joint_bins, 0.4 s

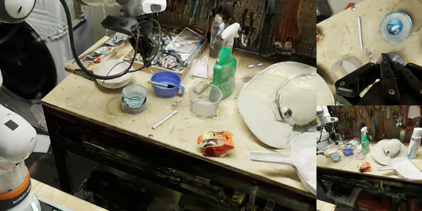R joints -9 -1 -2 -122 -16 120 18, 513 -150 171, -8 -21 -97, 37 90 -23, 3. Camera -487 -676 939, 69 34 -64, 44 -90 0

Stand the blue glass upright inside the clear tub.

114 116 106 99 212 148 37 70
